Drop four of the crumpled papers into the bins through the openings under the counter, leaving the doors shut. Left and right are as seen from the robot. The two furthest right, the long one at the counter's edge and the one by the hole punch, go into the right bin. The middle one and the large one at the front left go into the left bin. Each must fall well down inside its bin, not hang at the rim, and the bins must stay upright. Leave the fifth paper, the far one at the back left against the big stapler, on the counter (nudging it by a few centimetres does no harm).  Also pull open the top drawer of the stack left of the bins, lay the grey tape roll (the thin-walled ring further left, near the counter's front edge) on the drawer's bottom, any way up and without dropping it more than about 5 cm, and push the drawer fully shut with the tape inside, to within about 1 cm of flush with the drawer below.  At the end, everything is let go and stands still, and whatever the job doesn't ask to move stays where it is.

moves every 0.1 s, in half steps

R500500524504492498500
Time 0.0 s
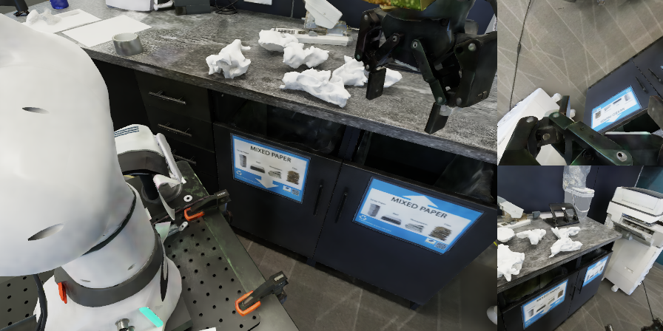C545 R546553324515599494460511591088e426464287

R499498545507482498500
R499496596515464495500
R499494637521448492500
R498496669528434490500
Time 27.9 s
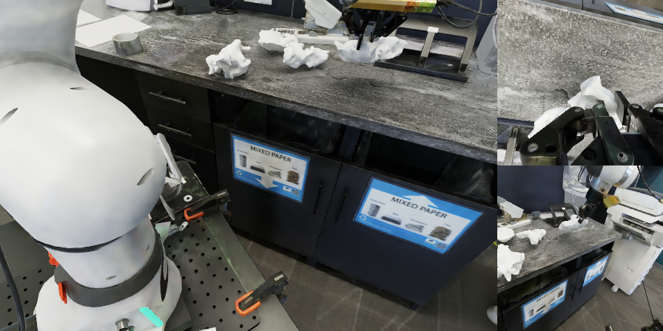C545 R568572421507595531402501520019e481466327

R511526364527462497490
R501534333530482497490
R493536318532498494490
R490536312535506491490
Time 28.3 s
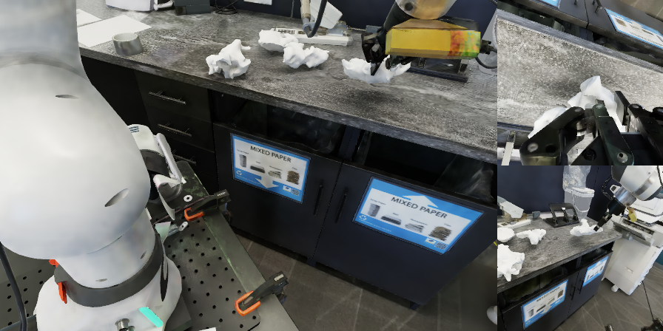C545 R570577399501589545400497508019e480463318

R491538311534510490490
R494538308532514489490
R501556314528514490490
R506572324527514492490
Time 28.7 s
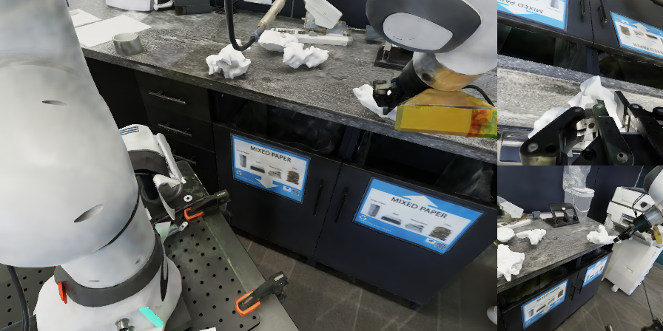C545 R570584371507581559401499513019e477461310

R515604356522512496490
R527630381518510498490
R537644420510508501490
R544652451503506503490
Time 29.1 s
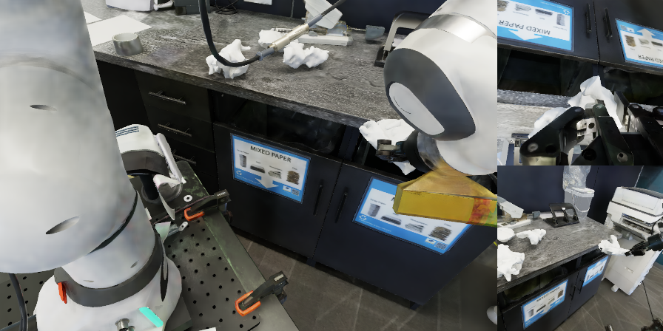C545 R571599353510575566401498517018e485464309

R550648475
R556644486499506501490
R568652505501506501490
R577664519506508500490
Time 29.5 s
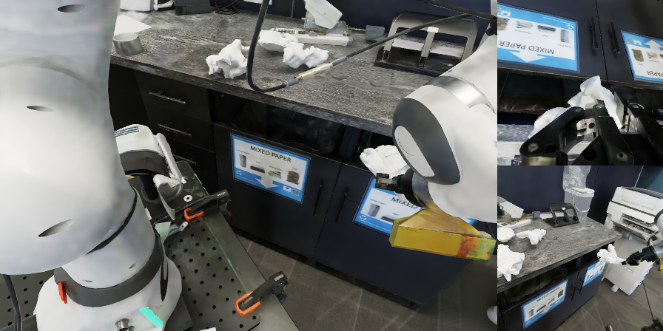C545 R576617352510574566402497518018e501473316

R587652553514510499490
R594638578518510498490
R595608603525510496490
R596582620528510493490
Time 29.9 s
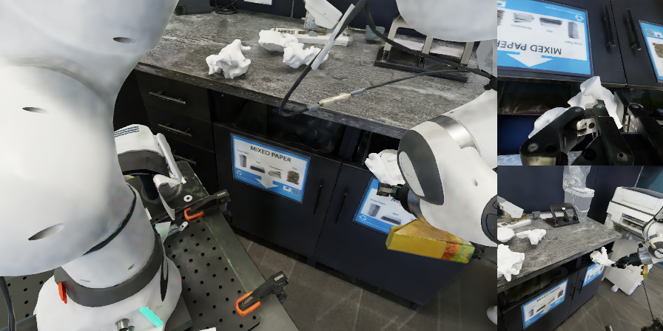C545 R586632366512568573402496520018e516488321

R595562627531510493490
R592552627531512493490
R592548627531512493490
R591550626531512493490
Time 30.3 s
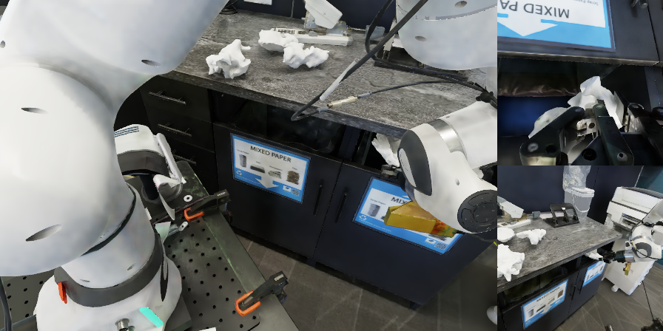C545 R596635387516555582402496522018e523501326

R589552625531512493490
R591554623531514493490
R578554598527512495490
R567552578522512496490
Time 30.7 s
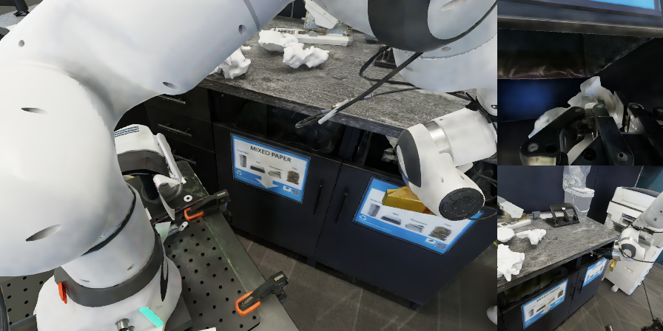C545 R606637406519542589403495523018e527514329

R550546540514510497490
R536538514507510498490e512558511
R525532499504508498490e507538507
R518528492503508500490
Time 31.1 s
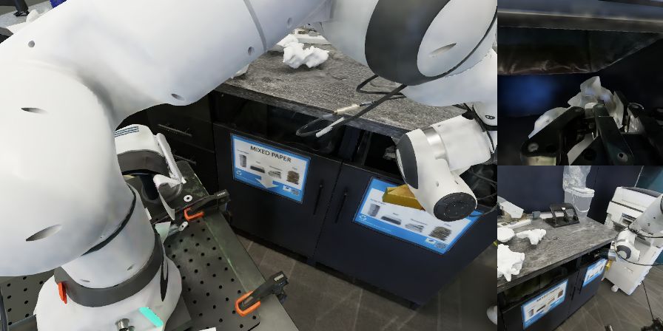C545 R610639411521537590403495525018e529521330

R512528492500506500490
R508530491499506501490
R504528493
R504520496
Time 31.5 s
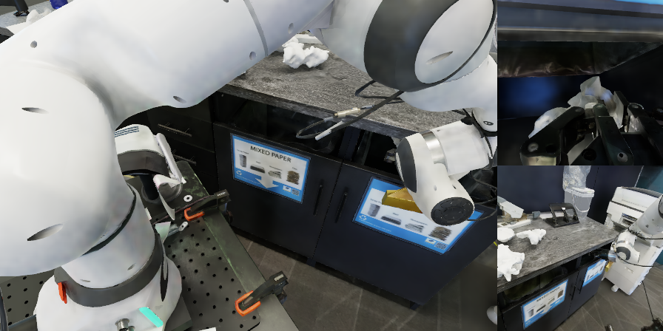C545 R611642410523537590404495527018e529522330

R503510497
hold
hold
R500496500
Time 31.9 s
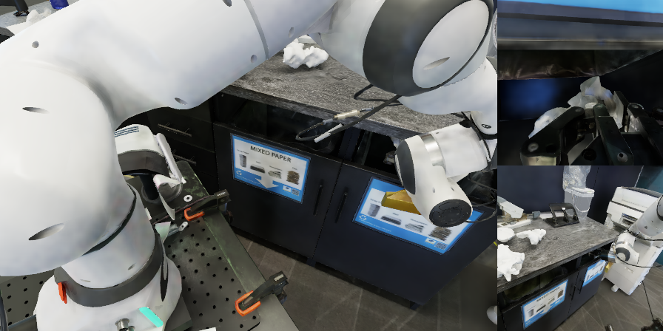C545 R611643410523537590404495527018e530524331

hold
hold
hold
R497498497500500500540
R497498497500500500540
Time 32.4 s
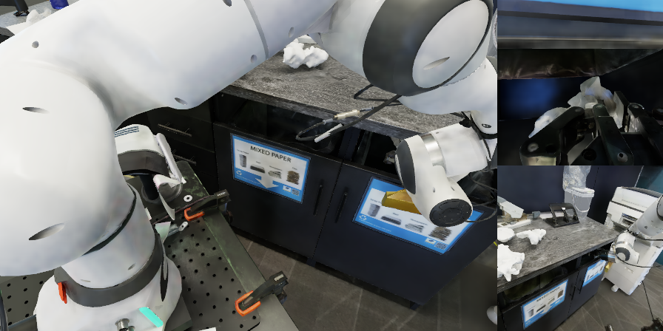C545 R611643410523537590404495527023e530524331

R497498494500500500540
R497498494500500500540
R483494474494500500540
R470490456490500502540
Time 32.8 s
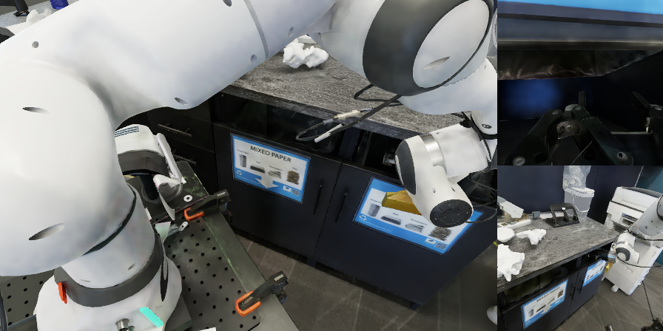C545 R611643409523538590404495527059e529522331

R442478415480500507534
R418464382472500507525
R399434362464500510516e440334483
R386408355458498510507e417312481
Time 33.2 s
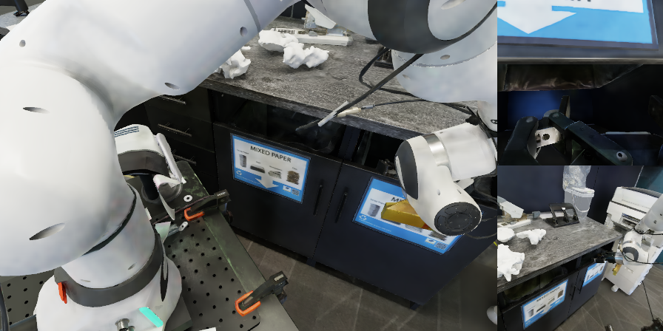C545 R605642394524549584404496529088e526511329

R390374383457498512500
R397350414457498512500
R416350450465500512500
R431364472472500510500
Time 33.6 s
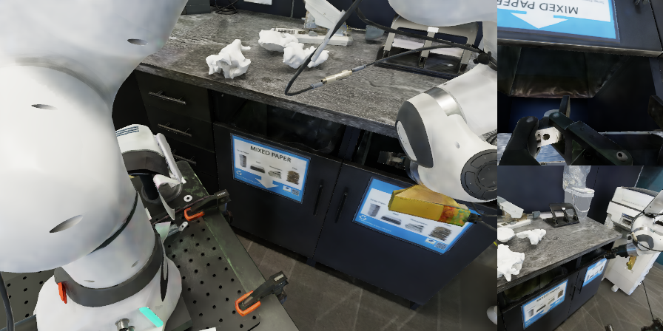C545 R596623382522565573404499529088e513489327

R438376482475502510500
R443386483472502510500
R429372492468504511500
R414354505465506512500
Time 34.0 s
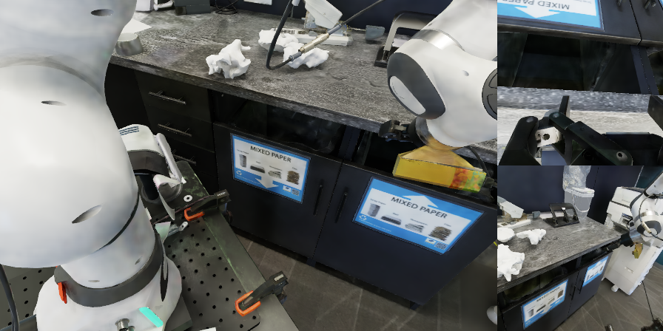C545 R590606382519575563405499530088e499475325

R392356523465508512500
R374364534466512510500
R371396534472512510500
R380424528478512507500
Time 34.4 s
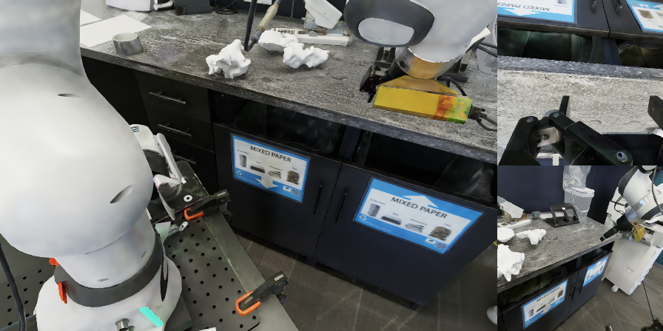C545 R575588390516585550406499533088e482464320

R382442525479512508500
R382450528479514508500
R387450532480514507500
R393448537483514504500
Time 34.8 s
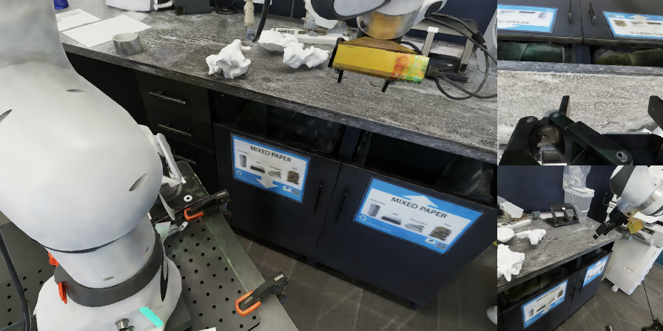C545 R559581396514591539407498538088e472460314

R384446544483514504500
R373444550483516504500
R355446558485518505500
R343446562485520505500
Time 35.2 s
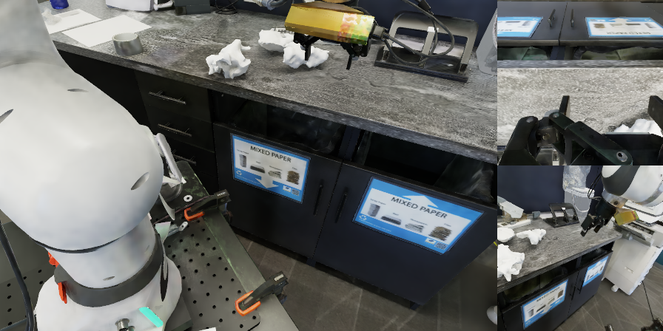C545 R540574407514594532410499544088e464458310

R339454564487522502500
R342460564490524499500
R344472564494528497500
R347482564497530494500
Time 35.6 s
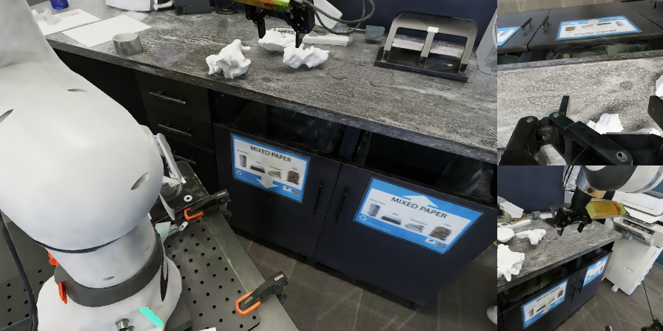C545 R515568421516595528416499554088e456458308

R351490565502530491500
R354494568505532488500
R360496573509532487500
R364496581511532485500
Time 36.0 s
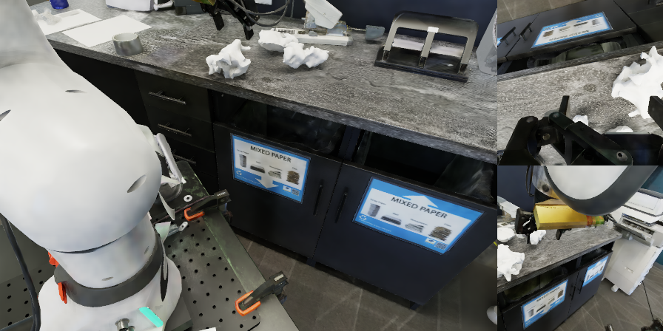C545 R489568432524593528424500565088e451458310

R371496585512532487500
R375500589512530490500
R406502577510526492500
R432502565507522495500
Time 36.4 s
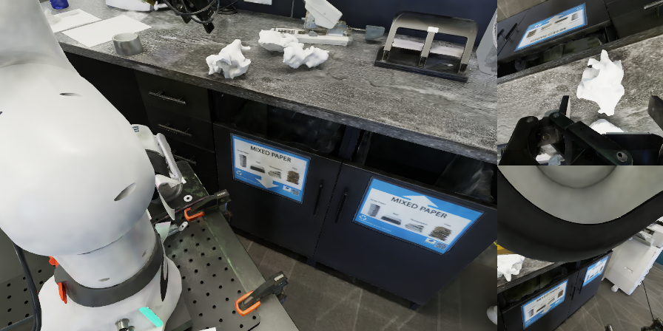C545 R469567442534589530432500574088e450459315

R471502547503516500500
R494502533500510500500
R508500521500506500500
R511500515
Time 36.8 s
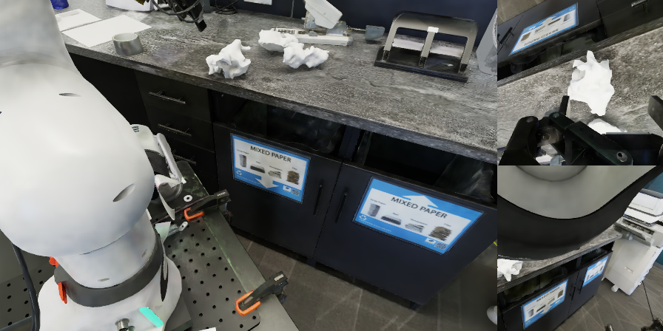C545 R466568446534589530436499576088e454460320

R508498510
R506498508
R503498506
R502500504
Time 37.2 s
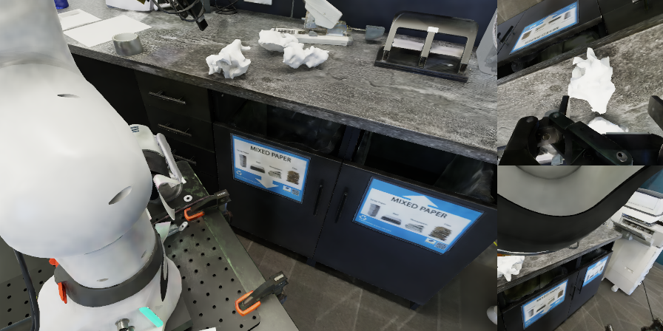C545 R466568447535589529436499577088e455460320

hold
hold
hold
hold
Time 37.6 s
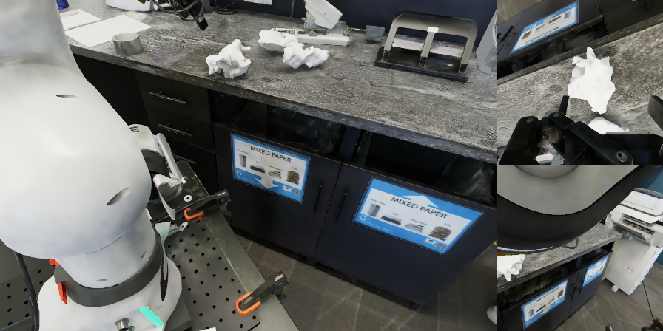C545 R466568447535589529437500577088e456460321

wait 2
R503520500505498491500
R504542498512496484500
R504566498519494479500
R498586496523492478500
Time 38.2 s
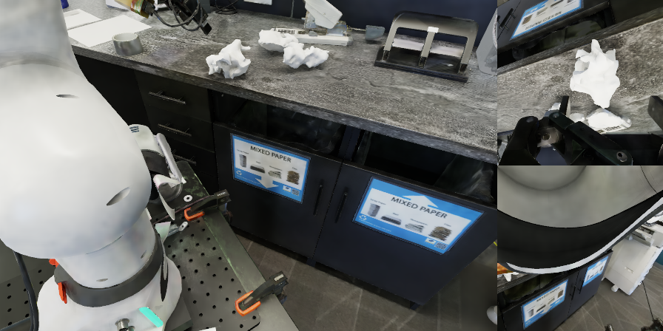C545 R469572448545582535436502577088e458461324

R499600501523490481500
R497608506523490483500
R506604514515492489500
R515600522510496492500
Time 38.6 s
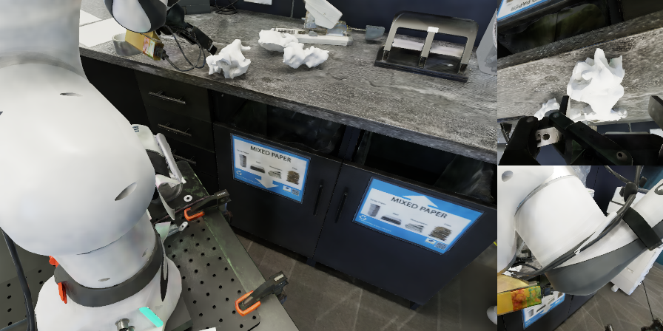C545 R472585449552571547433500574088e466464332

R518586527
R520572532
R508552524
R501534514
